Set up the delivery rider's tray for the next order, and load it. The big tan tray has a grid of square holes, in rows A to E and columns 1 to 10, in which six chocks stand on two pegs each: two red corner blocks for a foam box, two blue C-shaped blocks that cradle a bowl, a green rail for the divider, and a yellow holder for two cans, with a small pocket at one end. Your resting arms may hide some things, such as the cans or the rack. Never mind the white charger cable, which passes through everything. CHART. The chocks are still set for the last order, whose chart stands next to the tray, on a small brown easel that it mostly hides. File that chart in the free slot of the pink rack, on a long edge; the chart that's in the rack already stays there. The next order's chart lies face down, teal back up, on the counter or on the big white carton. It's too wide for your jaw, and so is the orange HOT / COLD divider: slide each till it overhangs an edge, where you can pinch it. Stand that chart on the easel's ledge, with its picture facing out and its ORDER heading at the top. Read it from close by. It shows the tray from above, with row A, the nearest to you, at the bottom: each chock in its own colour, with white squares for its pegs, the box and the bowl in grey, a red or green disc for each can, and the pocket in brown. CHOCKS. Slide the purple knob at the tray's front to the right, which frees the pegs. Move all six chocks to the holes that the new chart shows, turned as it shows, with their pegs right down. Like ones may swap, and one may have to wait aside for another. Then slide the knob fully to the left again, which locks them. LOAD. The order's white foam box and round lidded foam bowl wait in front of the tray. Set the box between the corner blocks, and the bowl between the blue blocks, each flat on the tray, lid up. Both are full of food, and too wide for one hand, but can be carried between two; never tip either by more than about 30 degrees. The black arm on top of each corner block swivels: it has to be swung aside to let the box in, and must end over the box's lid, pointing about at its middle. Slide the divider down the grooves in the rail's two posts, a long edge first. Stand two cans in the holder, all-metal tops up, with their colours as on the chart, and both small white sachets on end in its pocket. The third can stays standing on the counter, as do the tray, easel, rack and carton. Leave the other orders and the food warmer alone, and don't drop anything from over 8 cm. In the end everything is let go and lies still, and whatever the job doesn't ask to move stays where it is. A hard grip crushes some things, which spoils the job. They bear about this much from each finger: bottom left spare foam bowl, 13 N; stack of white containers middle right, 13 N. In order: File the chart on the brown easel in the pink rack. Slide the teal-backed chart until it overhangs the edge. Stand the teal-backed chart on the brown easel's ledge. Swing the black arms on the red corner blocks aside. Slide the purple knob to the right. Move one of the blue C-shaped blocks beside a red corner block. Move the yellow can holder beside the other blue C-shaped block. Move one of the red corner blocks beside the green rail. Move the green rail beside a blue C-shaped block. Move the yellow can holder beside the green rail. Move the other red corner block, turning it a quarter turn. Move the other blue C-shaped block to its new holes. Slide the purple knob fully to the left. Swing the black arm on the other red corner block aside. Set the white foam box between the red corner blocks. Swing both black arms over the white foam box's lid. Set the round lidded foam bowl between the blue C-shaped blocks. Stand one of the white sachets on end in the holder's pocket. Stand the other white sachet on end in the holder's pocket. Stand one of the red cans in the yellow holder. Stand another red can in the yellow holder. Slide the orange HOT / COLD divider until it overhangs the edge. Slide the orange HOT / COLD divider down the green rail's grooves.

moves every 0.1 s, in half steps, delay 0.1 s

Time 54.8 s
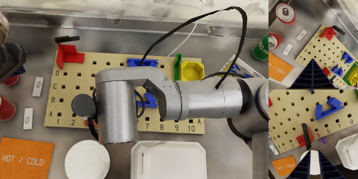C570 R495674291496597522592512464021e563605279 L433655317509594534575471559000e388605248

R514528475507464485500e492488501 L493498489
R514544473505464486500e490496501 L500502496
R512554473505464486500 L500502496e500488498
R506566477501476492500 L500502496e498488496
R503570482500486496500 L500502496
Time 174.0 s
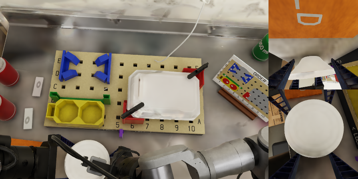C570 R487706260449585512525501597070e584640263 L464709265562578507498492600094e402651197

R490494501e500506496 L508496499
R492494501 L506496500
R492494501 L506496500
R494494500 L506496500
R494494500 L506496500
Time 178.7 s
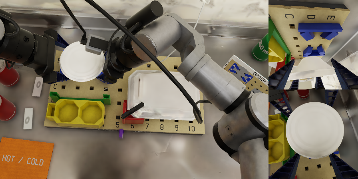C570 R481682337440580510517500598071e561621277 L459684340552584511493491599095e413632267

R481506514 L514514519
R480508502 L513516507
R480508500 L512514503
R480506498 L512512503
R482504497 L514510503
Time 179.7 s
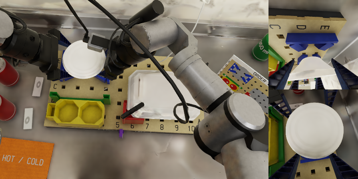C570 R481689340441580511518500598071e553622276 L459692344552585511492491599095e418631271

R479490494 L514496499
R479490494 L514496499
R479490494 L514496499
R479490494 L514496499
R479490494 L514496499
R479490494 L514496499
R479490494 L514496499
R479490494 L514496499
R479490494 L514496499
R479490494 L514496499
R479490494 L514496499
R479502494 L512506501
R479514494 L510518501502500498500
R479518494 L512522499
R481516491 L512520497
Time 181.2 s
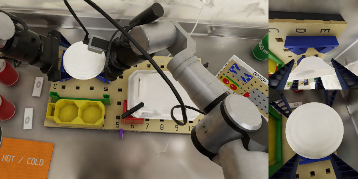C570 R481693341440580511518500598071e551623276 L459695344552585512492491599095e419632271

R481506491 L512510499
R488498495 L506504500
R494494497 L500500500
R496494498
R500494500500502502500 L498496500
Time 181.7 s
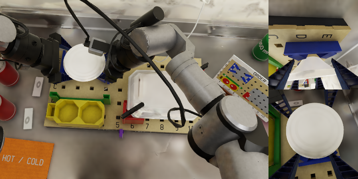C570 R481695340439579510517500599071e550624276 L458697344552584512492491599095e419633271

R506496502 L492498501500498500500
R512500503 L488498501
R514502503 L486500501
R510500501 L488500501
R504498500 L492498501
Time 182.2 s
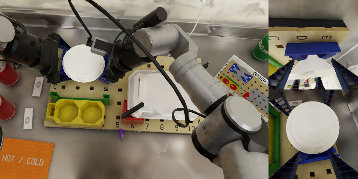C570 R482694341439578511518500598071e552624276 L457697344552585512492491599095e419633271

L494498500
L496498500
L496498500
L496500500
hold
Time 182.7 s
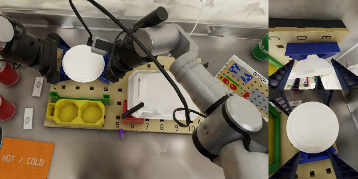C570 R482694341439578511518500598071e553624276 L457697344552584512492490599095e418633271

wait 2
R506492500 L492492499
R512484499 L488482497
R516478499 L486472499
R518472495 L488470497
R518464495 L486462497
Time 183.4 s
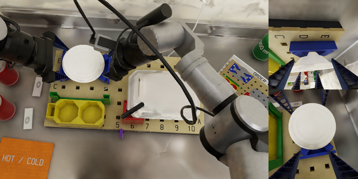C570 R485689340439578511519501598071e558623276 L454692343552584512491491599095e416631270

R518460497 L486456497
R510476497 L490472499
R502490502 L498490500
R498498500
hold
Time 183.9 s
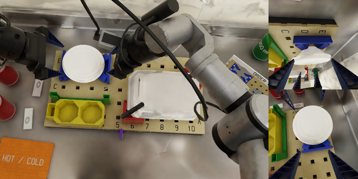C570 R488685340439579511518501598071e563622277 L451686343552584512492491599095e413629269

hold
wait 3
L504482500500500500460
L508464501502500502460
L522476504513500509460
L538496503523498514460
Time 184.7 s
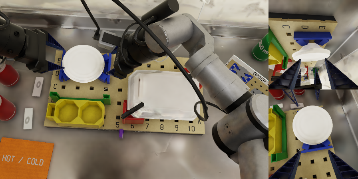C570 R488685340439578511518501598071e563622277 L454682344550585516490487599049e412630268

L538514497521500514460
L528518496515502511467
L514522497506502505484
L506524496
L502520498
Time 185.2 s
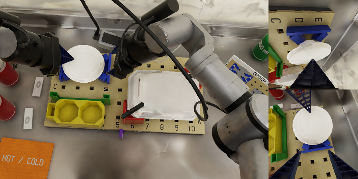C570 R488685340439578511518501598071e563622277 L460685343544586525492476597000e409635263

L500518498
L500516498
L500516498
L500516498
L502518496498500502500
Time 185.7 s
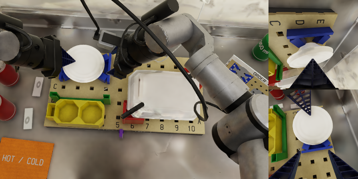C570 R488685340439578511518501598071e563622277 L460688343544586526492475597000e410636262

L502522496
L503524494
L503524494
L503524492
L503524490
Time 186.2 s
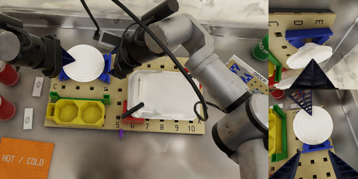C570 R488685340439578511518501598071e563622277 L460688344543586527491474596000e410636262

L503522490
L503524490
L503524490
L503524490
L503524488
L503524488494500502500
L503524488494502502500
L503524488
L503524488
L503524488
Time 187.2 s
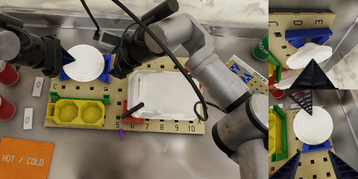C570 R488685340439578511518501598071e563622277 L460688344543586526492475596000e410636263

L503524488
L505522488
L509522489
L511522489
L513522487
L515522487
L519522486
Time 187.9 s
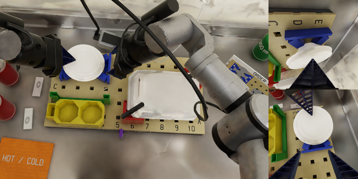C570 R488685340439578511518501598071e563622276 L460688344543587527491475596000e410636263

L519522486
L517522487
L517522485
L517522485
L517522485
L517522485
L517522485
L517522485
L517522485
L517522485
L517522485
L517522485
L517522485
R496508496498508504500 L511512489496502500500
R489518493495516510500 L506504496498500500500
R491526489495518512500 L504492498498500500540
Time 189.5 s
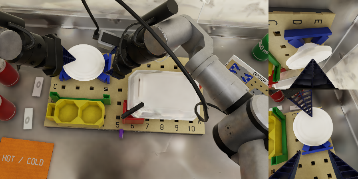C570 R486686339437576513524503597071e565624275 L460688344542587527490475596000e411635264

R493528491495520512500 L500480500500500500540
R493526489495518514500 L490480499494502502540
R493528489493518515500 L482482501490502503540
R497518492495510508500 L476494504488502503540
R502506496 L474508500484502505540
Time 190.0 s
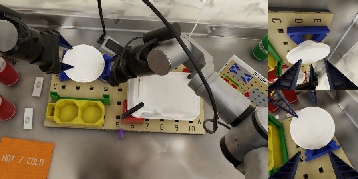C570 R484692337431570520537511592071e570631272 L457684344541589521492481598075e412632267

L484508499488502503528
L490504503492502503514
L486508501490502503500
L486508501490500503500
L488506501494500502500
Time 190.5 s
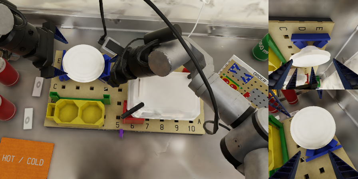C570 R484692337431570520537511592071e570632272 L453686344539591511494490599103e416627272

L494510500
L494514500496500502500
L494516500
L496510500
L498506500
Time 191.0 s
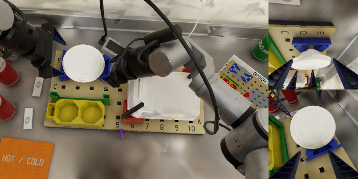C570 R484692337431570520537511592071e570632272 L452688344539592509494492600103e418626273

L498504500
L498504500
L498504500
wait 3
R492510501504500500500 L506516500
R484520501506500502500 L512532499504502502500
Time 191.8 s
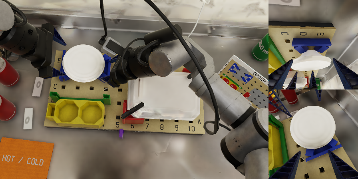C570 R484692338431569521538509592071e570632272 L452689345538592510494492600103e418627273

R480526498506500502500 L512538497506502502500
R484524499 L512530497
R488520497502500500500 L510524499502500502500
R486510499 L514512499
R484502499 L516502499
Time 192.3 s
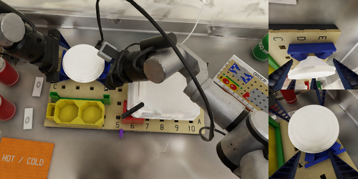C570 R481696338430568524538506592071e568635271 L455696344537592512495489599103e418631271

R486496497500498502500 L516500499502502498500
R490496499 L510500499
R488496497 L512500499
R484494495 L516498499
R482492495 L520498496
